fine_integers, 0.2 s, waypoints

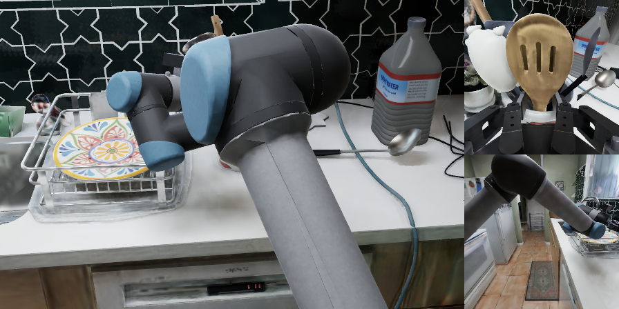R 616 514 200, 85 -41 -33, -40 -91 11, 34. Camera -444 169 694, 83 25 -50, 29 -96 0
61585,51440,20017,22947,-3957,15852,3432

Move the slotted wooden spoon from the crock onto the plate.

61223,52211,24059,22959,-3900,15781,11
